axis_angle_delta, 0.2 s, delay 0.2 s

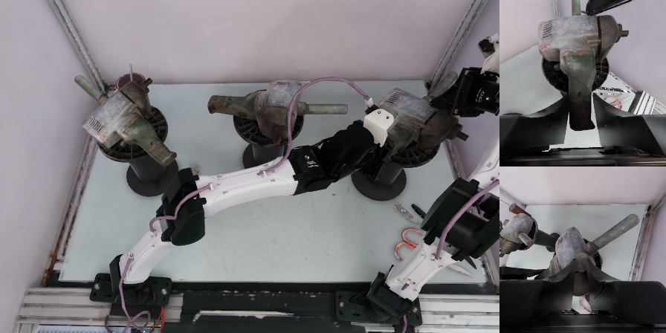R 405 -413 315, 74 46 -48, 33 -88 -34, 24. L 301 -281 247, 63 -71 -31, -72 -69 12, 47. Camera -192 -49 967, 52 8 -85, 8 -100 -4

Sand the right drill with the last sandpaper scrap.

right position: 1.3 2.2 -0.9; rotation: 0.27 0.66 0.70 3.1; gripper: 0.0
left position: 0.2 0.2 0.0; rotation: 0.33 0.74 0.58 0.6; gripper: 0.1
